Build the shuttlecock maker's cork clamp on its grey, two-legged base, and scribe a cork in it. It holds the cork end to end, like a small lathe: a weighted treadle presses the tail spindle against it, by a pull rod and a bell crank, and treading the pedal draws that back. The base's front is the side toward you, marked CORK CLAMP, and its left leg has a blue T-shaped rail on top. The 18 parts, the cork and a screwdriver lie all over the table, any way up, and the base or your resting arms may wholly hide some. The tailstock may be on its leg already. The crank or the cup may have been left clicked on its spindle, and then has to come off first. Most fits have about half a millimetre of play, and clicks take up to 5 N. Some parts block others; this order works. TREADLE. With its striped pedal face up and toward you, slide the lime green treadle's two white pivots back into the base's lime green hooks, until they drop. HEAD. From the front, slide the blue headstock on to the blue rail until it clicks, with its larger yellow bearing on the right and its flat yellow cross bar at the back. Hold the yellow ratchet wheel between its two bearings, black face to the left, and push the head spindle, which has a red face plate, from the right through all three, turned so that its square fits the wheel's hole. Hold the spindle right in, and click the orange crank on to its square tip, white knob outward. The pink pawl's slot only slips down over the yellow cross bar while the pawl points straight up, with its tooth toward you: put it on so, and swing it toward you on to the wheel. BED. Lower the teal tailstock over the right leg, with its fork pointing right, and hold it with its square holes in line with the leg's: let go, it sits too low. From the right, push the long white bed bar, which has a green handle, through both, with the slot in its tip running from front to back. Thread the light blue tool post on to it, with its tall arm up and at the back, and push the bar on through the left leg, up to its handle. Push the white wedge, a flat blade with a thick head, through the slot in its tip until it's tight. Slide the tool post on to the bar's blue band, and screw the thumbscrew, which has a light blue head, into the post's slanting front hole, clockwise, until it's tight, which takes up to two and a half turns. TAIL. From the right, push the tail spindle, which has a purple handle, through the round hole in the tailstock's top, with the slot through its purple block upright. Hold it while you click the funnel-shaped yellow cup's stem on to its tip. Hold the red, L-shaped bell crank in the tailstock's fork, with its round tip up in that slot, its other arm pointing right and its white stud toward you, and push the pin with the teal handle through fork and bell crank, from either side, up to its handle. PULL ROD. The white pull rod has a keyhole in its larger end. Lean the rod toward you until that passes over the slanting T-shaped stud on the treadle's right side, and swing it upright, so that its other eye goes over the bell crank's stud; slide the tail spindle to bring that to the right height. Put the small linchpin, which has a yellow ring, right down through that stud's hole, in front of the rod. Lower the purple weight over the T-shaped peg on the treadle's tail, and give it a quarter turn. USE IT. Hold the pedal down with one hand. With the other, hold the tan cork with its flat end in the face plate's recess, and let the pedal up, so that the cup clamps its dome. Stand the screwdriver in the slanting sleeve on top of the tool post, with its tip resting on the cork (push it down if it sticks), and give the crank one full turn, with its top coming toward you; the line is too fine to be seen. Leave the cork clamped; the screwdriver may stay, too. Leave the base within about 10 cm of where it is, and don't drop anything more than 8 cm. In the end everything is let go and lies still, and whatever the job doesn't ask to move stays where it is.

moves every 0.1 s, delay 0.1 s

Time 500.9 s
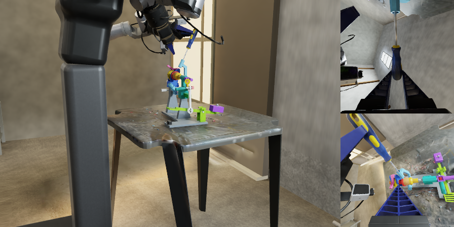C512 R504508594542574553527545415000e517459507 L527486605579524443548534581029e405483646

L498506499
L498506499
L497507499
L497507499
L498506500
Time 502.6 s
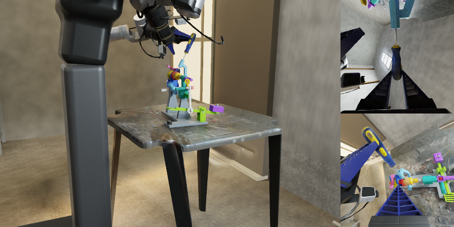C512 R504508594542574553527545415000e517459507 L525491604579524443548534581029e402485643

hold
L500501500499501500514
L500501500499501500513
L501499501500500500511
L501498500
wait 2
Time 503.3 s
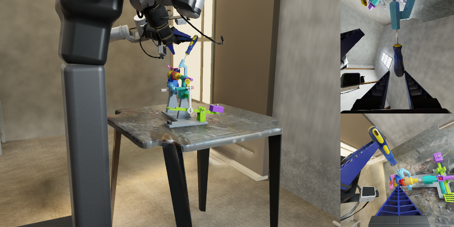C512 R504508594542574553527545415000e517459507 L525492604578524443548534581040e403485643

R495506495498494503500 L491497506
R491512491496489506500 L482495512
R489516486496487508500 L481490520498499501500
R486518485496487508500 L484485522497498502500
R485519483496487508500 L492484528492496504495
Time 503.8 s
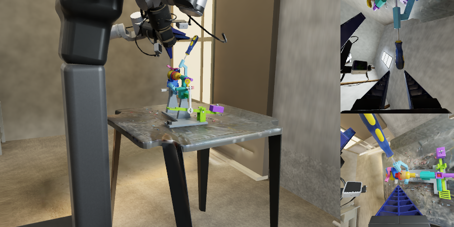C512 R500514590527580554537543418000e519458498 L519488609578523442548537580041e397484644

R484520483496486508500 L497485530486495506495
R485521483497487507500 L495497530485494507495
R486520484497488507500e497507479 L491508526485494507500
R488518485497487508500 L488519522483494507500
R491515488498487508500 L486522520483495507500
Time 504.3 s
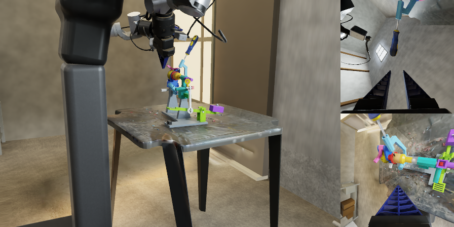C512 R492523583504585553550544425000e519459487 L516485622581518444537557573035e394482644

R497509493499494504500 L484528518483495507494
R500503498 L484530517483495507494
L490520509490497505500
L490519508491497504500
L486526508487497505500
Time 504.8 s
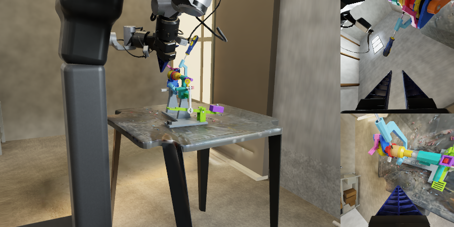C512 R490527580493586551554546430000e518459484 L508497629583512446524580555030e389487638

L488525507490497505500
L489524506490497505500
L486529505487498505500
L487529504489498505500
L488528503489498504500
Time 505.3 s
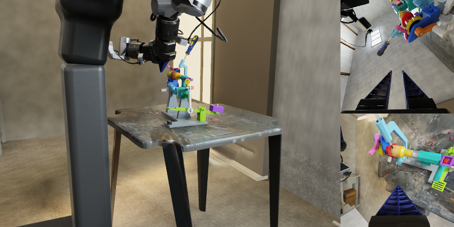C512 R490526580492586551554547430000e518459484 L502510633585508448515591538030e387490633

L486530501488498504500
L487531501489498505500
L487530499489498505500
L486532497488498505500
L487532495489498504500
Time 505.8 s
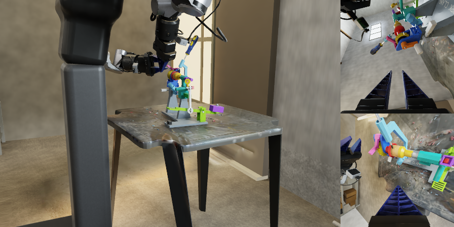C512 R490526580492586551554547430000e518459484 L496522633586504449508597522030e388493629

L493520498493499502500
L495515496495499502500
L496514494495499502500
L494516492495500502500
L495513494496500501500
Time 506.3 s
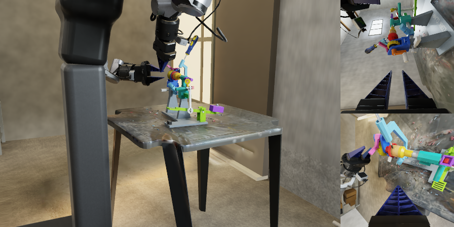C512 R490526580492586551555547430000e518459484 L492533630587502451503600509030e390496625

L497510496497500501500
L498509496497500501500
L498507497
L498506497498499501500
L499505498
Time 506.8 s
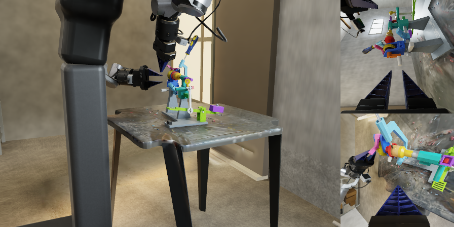C512 R490526580492586551555547430000e518459484 L490539628587500451502600503030e393498624

L498505497498500501500
L498505497
L499504498
L500502499
hold
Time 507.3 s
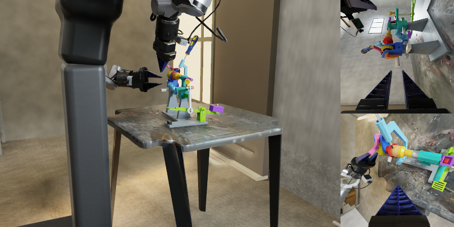C512 R490526580492586551555547430000e518459484 L489541627587500451501600501030e393498623

hold
hold
L506501496499500500500
L513501492
L515500491
L513499493
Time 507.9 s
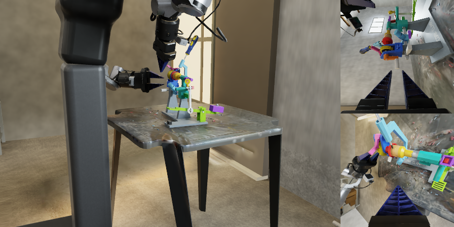C512 R490526580492586551555547430000e518459484 L492541626587500452501600500030e394499623

L510500494
L506500496
L505500497
L505500497
L505500496
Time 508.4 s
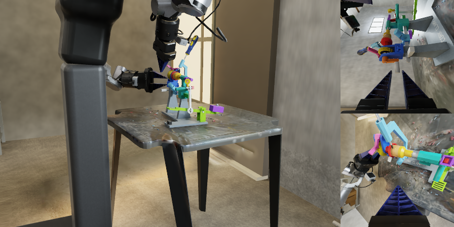C512 R490526580492586551555547430000e518459484 L497541623587500451501600500030e396500622

L505500496
L505500497
L505500497
L504500498
L502500498
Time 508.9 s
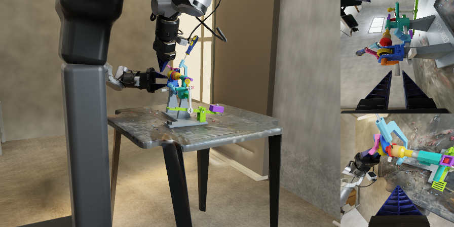C512 R490526580492586551555547430000e518459484 L499541622587500451501600500030e397500621

hold
L500501499499500501471
L500501500499500501471
L500501500500500500485
L500501500500500500488
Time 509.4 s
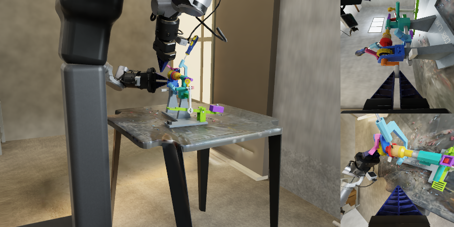C512 R490526580492586551555547430000e518459484 L500541622587500451500600500013e398500621

L500501500500500500488
L500500500500500500488
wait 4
L506499502
L512497504
L514493506
L513491505
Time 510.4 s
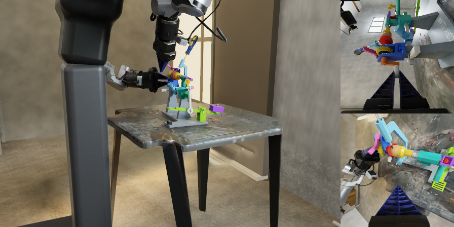C512 R490526580492586551555547430000e518459484 L502540623587499451500600500013e399500622

L512488505
L510485504
L507483503
L504482502
L500482501
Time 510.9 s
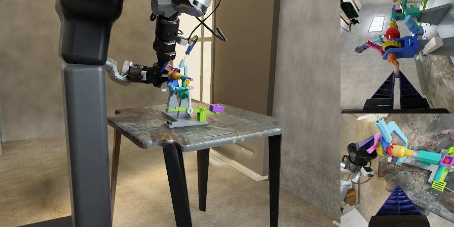C512 R490526580492586551555547430000e518459484 L507534624587500451500600500013e399499624

L498482499
L494483498
L492484497
L489486496
L487488496
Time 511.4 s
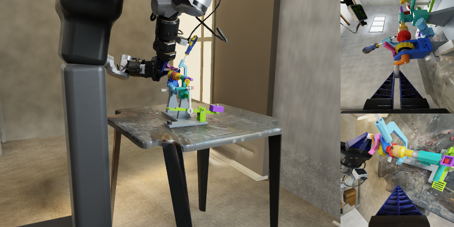C512 R490526580492586551555547430000e518459484 L505526623587500452500600500013e392498624

L486492495
L485494495
L484498495
L484501495
L485504495
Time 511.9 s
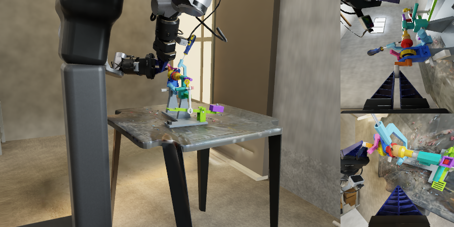C512 R490526580492586551555547430000e518459484 L498524621587500451500600500013e385496622

L485507495
L487510496
L489513497
L492515498
L494517499
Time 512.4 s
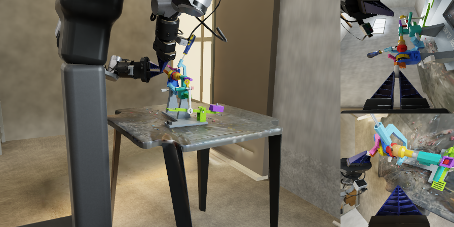C512 R490526580492586551555547430000e518459484 L492528618587499451501600500013e382496619

L498517501
L501518502
L504518503
L507516504
L510514505
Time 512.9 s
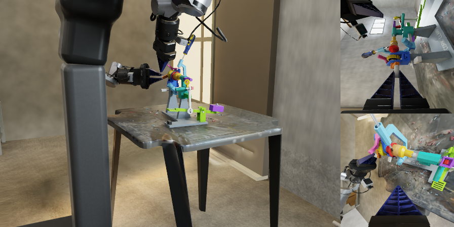C512 R490526580492586551555547430000e518459484 L492536619587499451501600500013e388499618

L512512506
L514508506
L515506507
L516502507
L516499507
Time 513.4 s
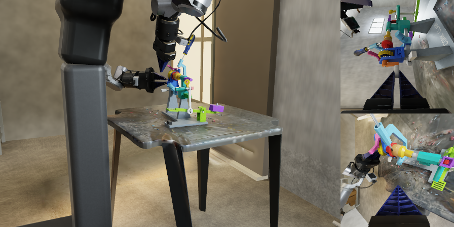C512 R490526580492586551555547430000e518459484 L498540621587499451501600500013e396500620

L510499505
L509496504
L511494505
L513489506
L513486505
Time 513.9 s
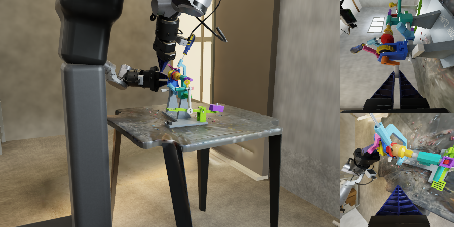C512 R490526580492586551555547430000e518459484 L504539623587500451500600499013e400500622

L508490504
L504495502
L502498501
L502498501
L502498501
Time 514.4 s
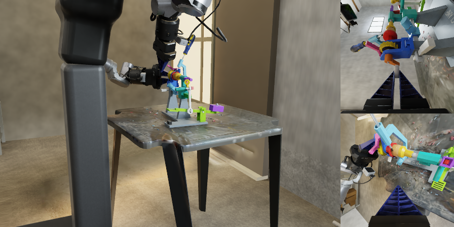C512 R490526580492586551555547430000e518459484 L506536624587500451500600500013e400500623

L501498501
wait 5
R504484503502499498500
R509467506505499495500
R519454513508499492500
R523451516509499491500
R528450519509499490500
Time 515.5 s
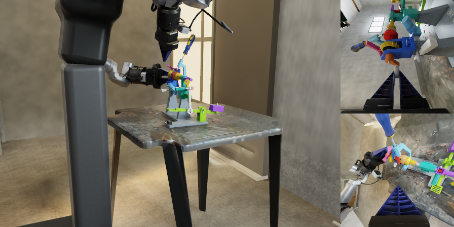C512 R493516582497583556558547434000e520454483 L506536624587500451500600500013e400500623

R529452520509499490500e503487501
R533455522509499489500e502491503
R534456523509500490500
R535457525509500489500
R536459526510500488500
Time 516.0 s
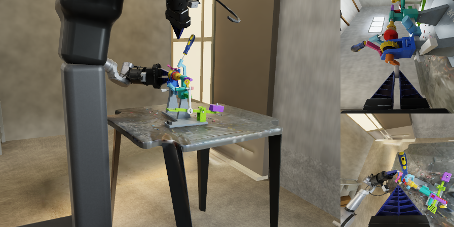C512 R510490594511571570569545443000e521446484 L506536624587499451501600500013e400500623

R538463527510501487500
R539466528510501486500
R533485525511501485500
R526501521510501486500e497527505
R512512510504500493500e497524503
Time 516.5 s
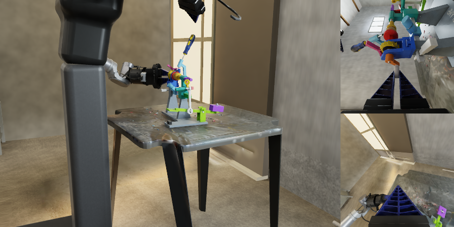C512 R529475607528551581579535450000e522445487 L506536624587499451501600500013e400500623

R503513504503501497500
R500514501502501497500
R495519500501500498500
R497513500
R497511499
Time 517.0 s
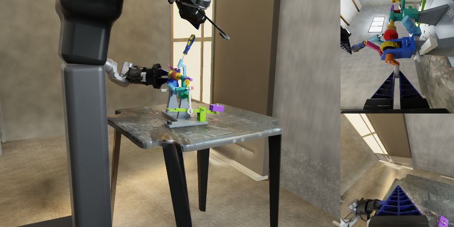C512 R531482609533545583581531451000e520455487 L506536624587500451501600500013e400500623

R497507500
R496507500
R496506499
R497506498
R497506499
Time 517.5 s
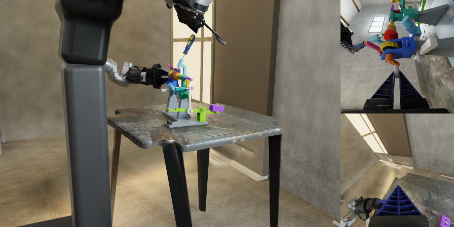C512 R529485609533545583581531451000e519458487 L506536624587500451501600500013e400500623

R497506499
R497504500
R499502500
hold
hold
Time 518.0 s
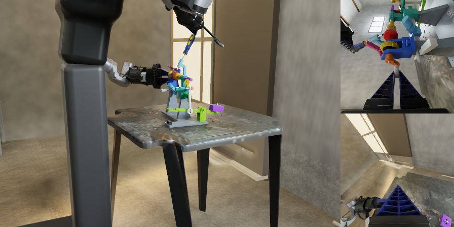C512 R528487609533545583581532451000e519459487 L506536624587500451501600500013e400500623

hold
R499502499
R499503499
R498504499
R498503500
R498502500
hold
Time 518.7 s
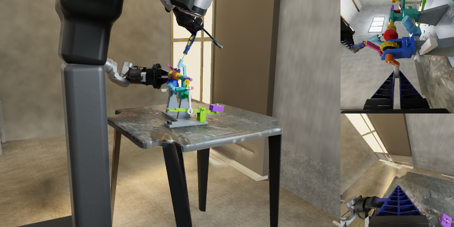C512 R528489608533545583581531451000e518460486 L506536624587500451501600500013e400500623

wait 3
R499501500
hold
R499502500
hold
hold
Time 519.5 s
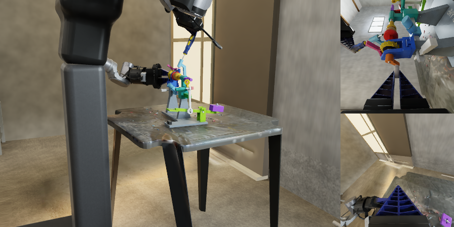C512 R528489608533545583581531451000e518460486 L506536624587500451500600500013e400500623

hold
hold
hold
R499502500
R499502499
R499502499
R499502499
R499502499
R499502499
R500502499
R500502499
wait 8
L502494501
L503487503
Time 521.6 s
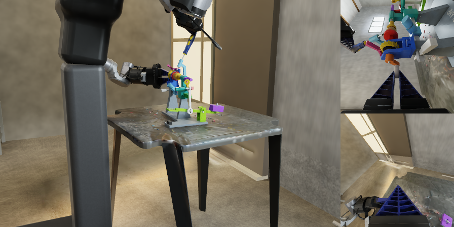C512 R527489608533544583581531451000e518461486 L506536624587500451500600500013e400500623

L502482502
L500480501
L496482499
L493483498
L490485497
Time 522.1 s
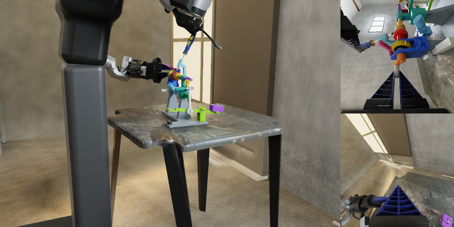C512 R527489608533544583581532451000e518461486 L506528624587500451500600500013e395498624

L488486496
L486490496
L485493495
L484497495
L483500495
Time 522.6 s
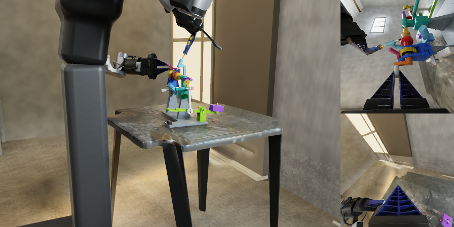C512 R527489608533544583581532451000e518461486 L500524622587500451500600500013e387497622

L483504495
L484508495
L486511496
L487515497
L490519498
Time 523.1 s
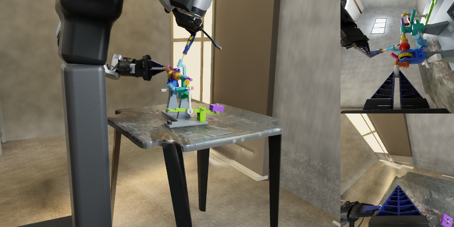C512 R527489608533544583581532451000e518461486 L494525619587498451502600500013e383496619

L491522498
L497523500
L500525502
L505523504
L509518505
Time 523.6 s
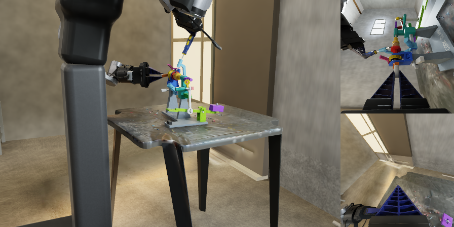C512 R527489608533545583581532451000e518461486 L491534618587499450501600500013e386498618

L512515506
L514512506
L515507507
L516504507
L517500508
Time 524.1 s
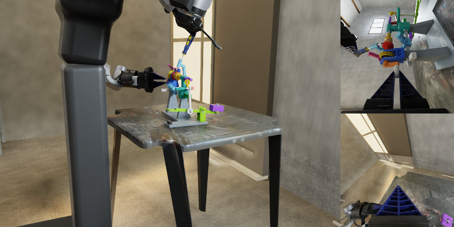C512 R527489608533545583581532451000e518461486 L497540621587500451500600500013e395500620

L517497508
L516493507
L516491507
L514487506
L512484505
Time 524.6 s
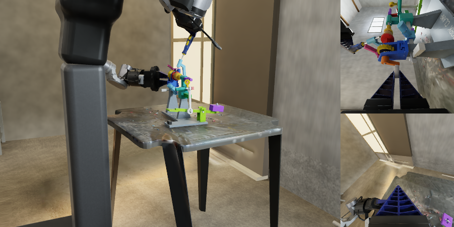C512 R527489608533545583581532451000e518461486 L504539623587500451500600500013e400500622

L508482504
L504482502
L503487502
L502492501
L501496501
